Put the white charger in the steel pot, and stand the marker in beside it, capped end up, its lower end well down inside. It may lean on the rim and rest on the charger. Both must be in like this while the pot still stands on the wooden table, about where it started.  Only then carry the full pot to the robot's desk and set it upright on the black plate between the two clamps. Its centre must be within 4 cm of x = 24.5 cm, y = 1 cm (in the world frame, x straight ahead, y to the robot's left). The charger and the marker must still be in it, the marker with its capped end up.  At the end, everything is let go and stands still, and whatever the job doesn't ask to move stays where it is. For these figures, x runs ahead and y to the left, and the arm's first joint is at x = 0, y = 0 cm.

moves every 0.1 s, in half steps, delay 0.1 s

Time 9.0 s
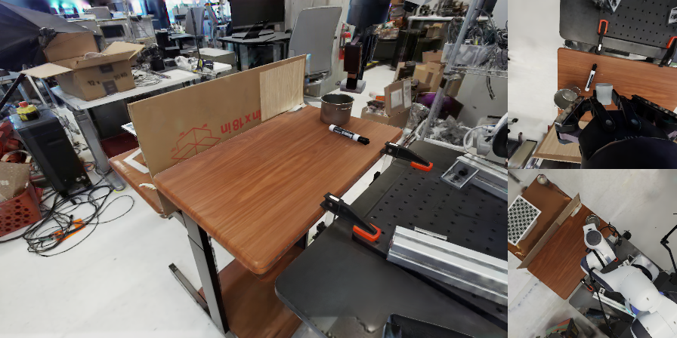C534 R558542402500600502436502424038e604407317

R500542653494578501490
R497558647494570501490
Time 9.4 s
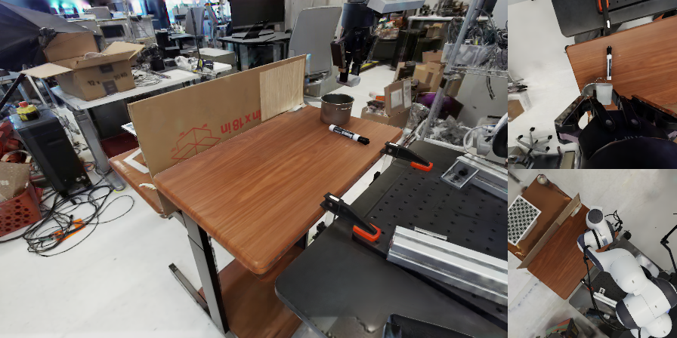C534 R562548425501600502413502451038e594415331

R479546552496528502490
R472524525496516504490
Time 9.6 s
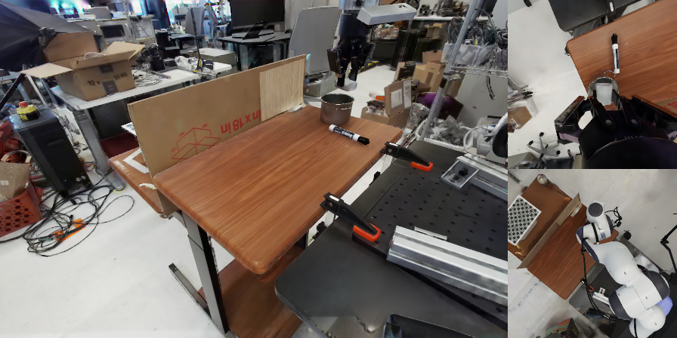C534 R564553431503600501410503458038e590419336

R468504505497510506490
R468492497497508506490
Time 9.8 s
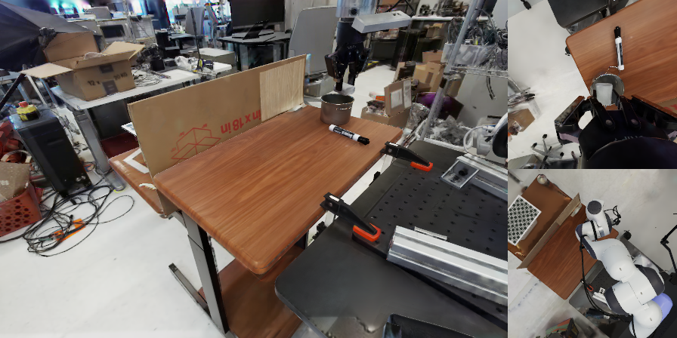C534 R563555433503600501409504459038e588421338

R471488491497508506490
R473490488497506506490
